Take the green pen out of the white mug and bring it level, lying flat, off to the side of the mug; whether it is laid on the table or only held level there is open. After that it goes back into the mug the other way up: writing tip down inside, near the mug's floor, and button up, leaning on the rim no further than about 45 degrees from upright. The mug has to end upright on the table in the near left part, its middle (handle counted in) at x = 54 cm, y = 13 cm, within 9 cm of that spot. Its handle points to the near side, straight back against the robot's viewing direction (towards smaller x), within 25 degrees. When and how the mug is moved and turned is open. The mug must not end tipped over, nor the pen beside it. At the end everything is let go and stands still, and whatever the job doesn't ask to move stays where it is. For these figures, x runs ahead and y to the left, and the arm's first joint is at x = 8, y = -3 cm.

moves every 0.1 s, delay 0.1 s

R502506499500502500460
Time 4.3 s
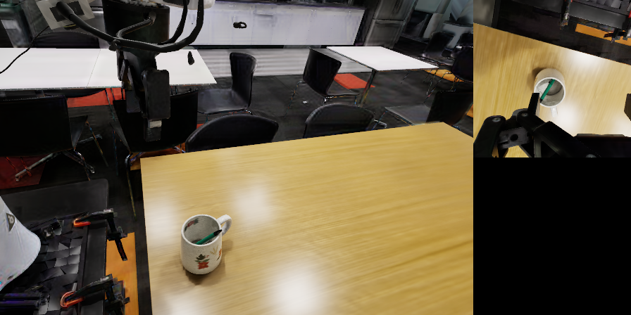C536 R466554336492600495445499584089e354479316

R505512499500505499460
R510525497500510498460
R515537496500515497462
R521553494500521497472
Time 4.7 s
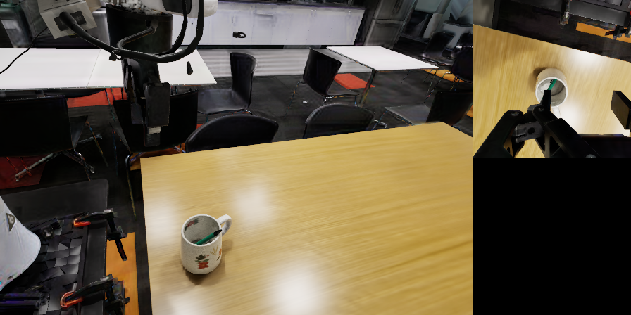C536 R467557336492600495449500586062e355479317

R525564493500525496481
R528573492500528496490
R529577492500530496500
R529577493499530496500
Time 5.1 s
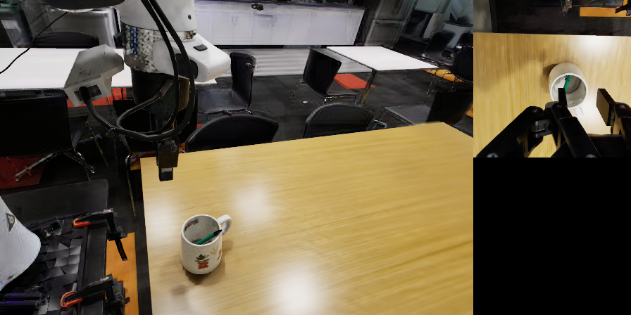C536 R474575334495600496470502595038e363477320

R529575493499530496500
R527567494499527497500
R524559495499524497500
R520544496499519498500
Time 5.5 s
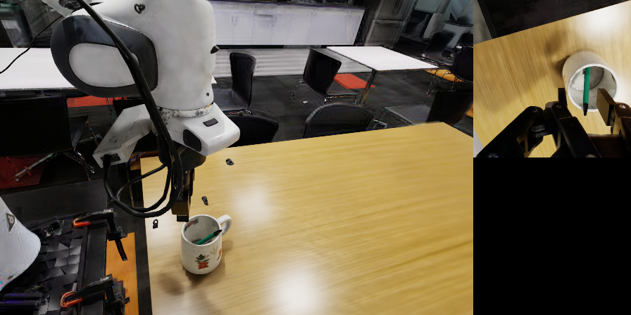C536 R482596332498600496497504600038e377474325

R515532497499515498500
R510518499500510498500
R508507500500506498500
R506500501501504498500
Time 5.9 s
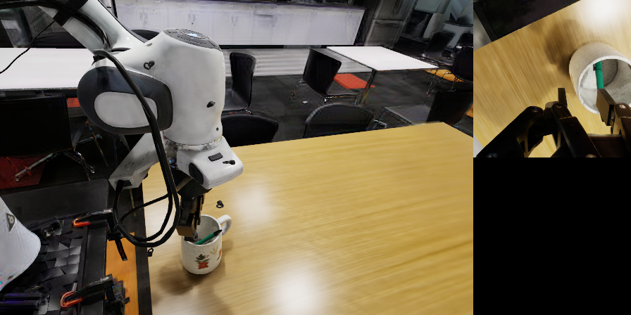C536 R485606331498600495510505599038e388474327

R505498501501503498500
R505497501501503499500
R504498501
R503498501
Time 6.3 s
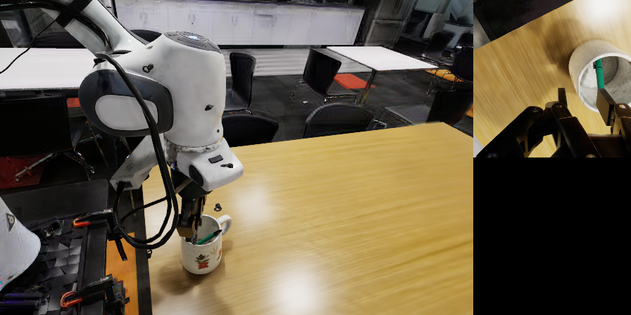C536 R486607331498600496512505599038e389474327

R502499501
hold
hold
hold
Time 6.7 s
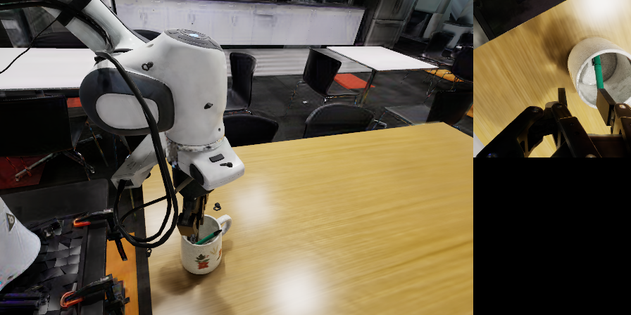C536 R487606331499600496514504599038e389474327

hold
R500508500
R501515500
R501528501
R501539501
R499543501
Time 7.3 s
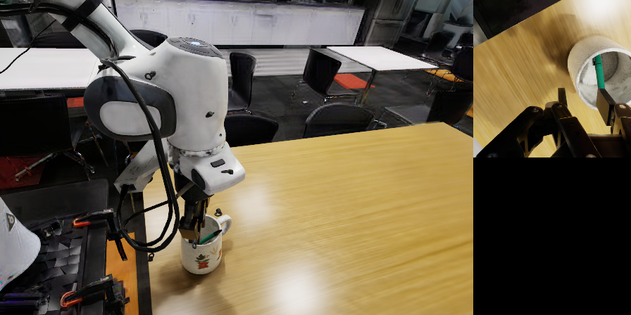C536 R488610331499600496514504599038e392475328

R498542501
R497534501
R498527501
R498516501
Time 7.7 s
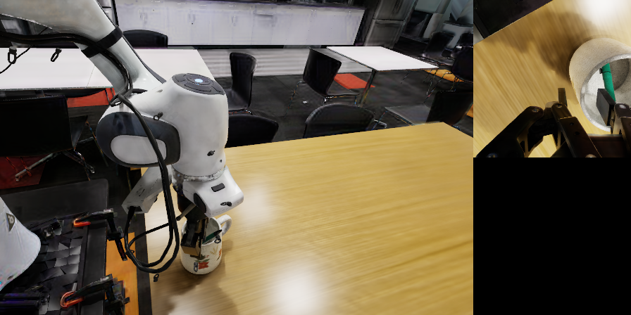C536 R488621331499600496515505599038e402477330

R498508501
R498502500
R498500500
R498499500
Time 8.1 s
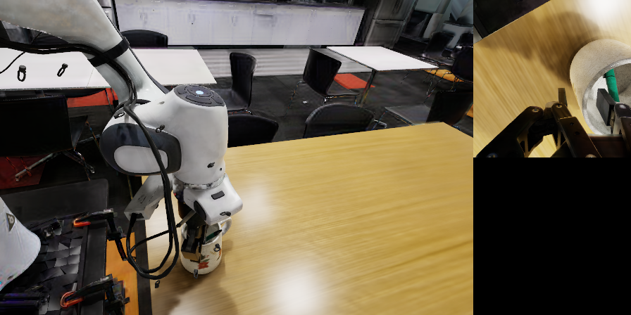C536 R488624331498600495515505599038e405478331

R497499500
R497499500500498499462
R497499500500499499462
R497499500500499500465
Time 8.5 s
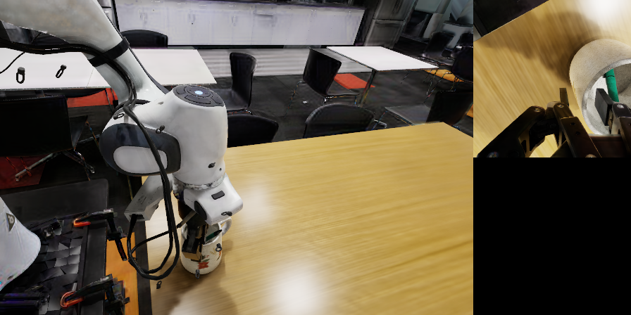C536 R488624331499600496514504599031e405478331

R498498500500499500474
R499498500500500500484
R499498500500500500493
R499497500500500500494
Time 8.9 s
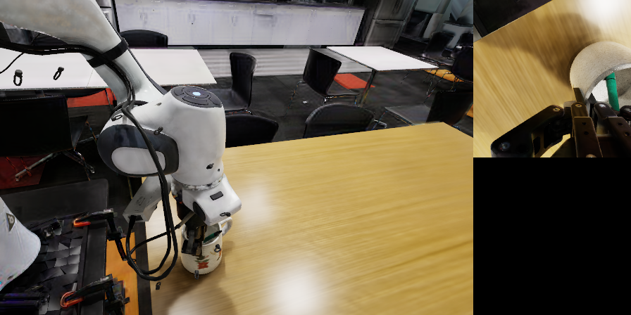C536 R487625331499600496513504599007e405477331

R499497500500500500494
R500497500
R501497500
R501497500
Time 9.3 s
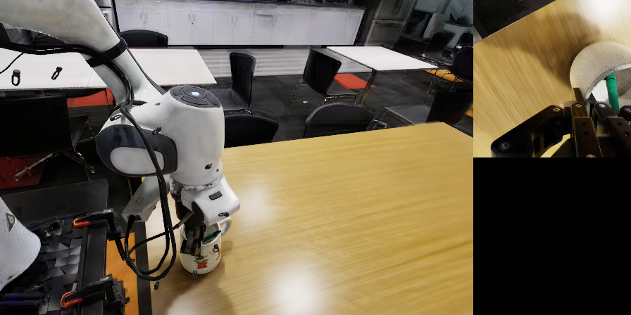C536 R487625331499600496513504599007e404477331

R502498500
R501498500
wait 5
R500491500
R500482500
R500476510500492500494
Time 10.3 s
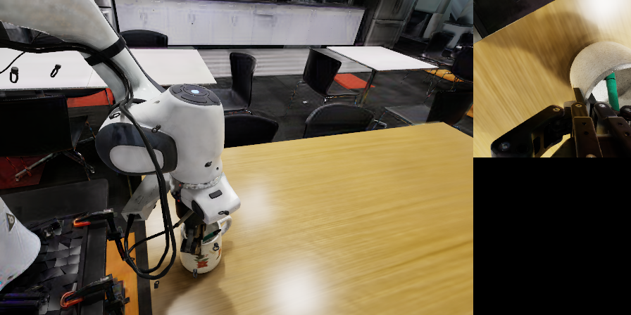C536 R487624331499600496513504599007e403477331

R501474519500483499494
R501479522499481499494
R500487522499481500494
R499494514499487500494
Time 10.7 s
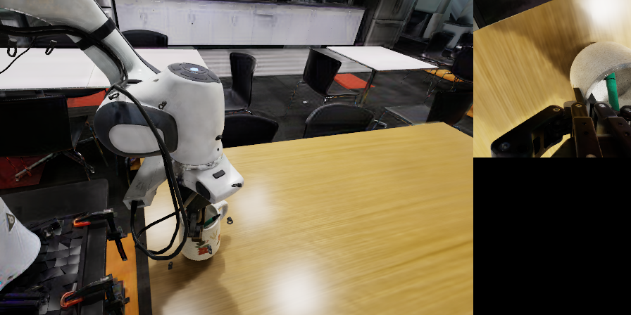C536 R487617336500600496500504600007e398476330

R499499507499493500494
R500501502499496500494
hold
hold
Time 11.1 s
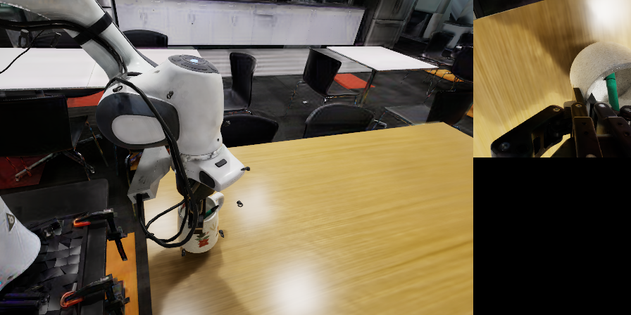C536 R487616339500600496492504600007e396475330

hold
hold
hold
hold
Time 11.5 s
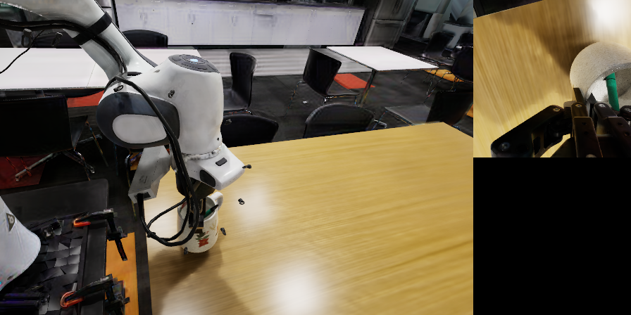C536 R486616339500600496491504599007e396475330

R501501498
R501501497
R501501498
R500501504500497500494
